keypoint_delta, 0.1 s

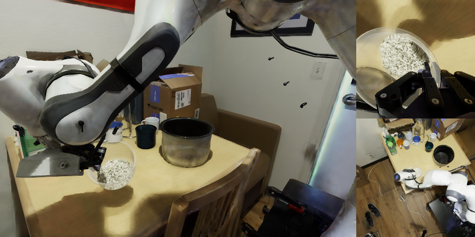R -226 335 491, 18 85 50, -98 16 8, 7. Camera 456, 2 33 94, 100 -6 0

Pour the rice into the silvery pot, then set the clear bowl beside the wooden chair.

R544431583492525445507521451
